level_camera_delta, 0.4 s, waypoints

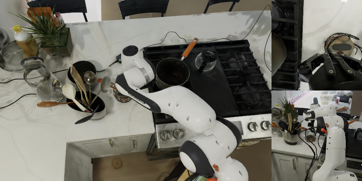R -15 949 507, 3 100 1, -97 4 -22, 7. Camera 1031, 0 89 46, 100 0 0

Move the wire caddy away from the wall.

R494501505498498504493
